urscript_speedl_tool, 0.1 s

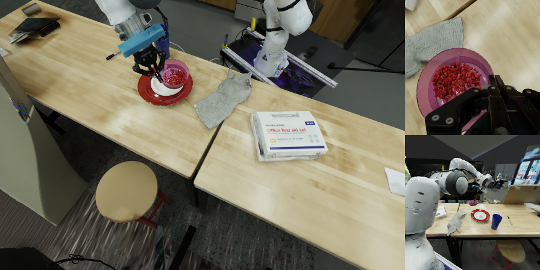R -154 538 527, 36 90 -24, -85 20 -49, 4. Camera 724, 0 88 48, 100 -1 0

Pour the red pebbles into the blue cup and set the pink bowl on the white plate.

speedl(in_tool([-0.094, -0.018, -0.063, -0.03, -0.15, 0.07]), a=5)
rq_move(254)
